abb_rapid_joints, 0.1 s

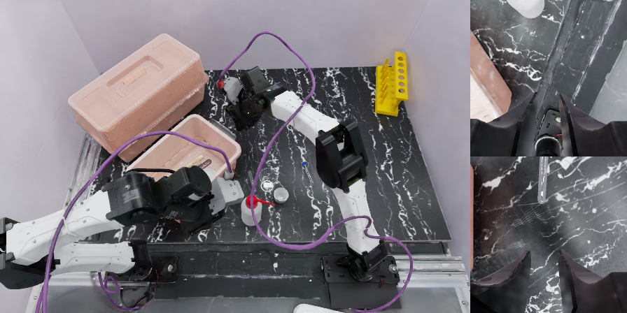R joints 33 130 112 -37 -14 -17, 445 24 92, 34 51 -79, 82 -57 -2, 29. L joints -69 56 64 -63 1 0, 76 101 209, 19 -52 -83, -94 -35 1, 26. Camera -176 11 941, 50 3 -86, 1 -100 -3
T_ROB_R: MoveAbsJ [33.3,129.6,111.9,-36.9,-14.0,-16.8], vmax, fine, tool0;
T_ROB_R: g_MoveTo 29.4;
T_ROB_L: MoveAbsJ [-69.0,56.4,63.6,-63.2,0.7,-0.3], vmax, fine, tool0;
T_ROB_L: g_MoveTo 25.6;

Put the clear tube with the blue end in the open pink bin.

T_ROB_R: MoveAbsJ [33.9,135.9,119.0,-34.3,-12.7,-14.0], vmax, fine, tool0;
T_ROB_R: g_MoveTo 29.9;
T_ROB_L: g_MoveTo 25.7;
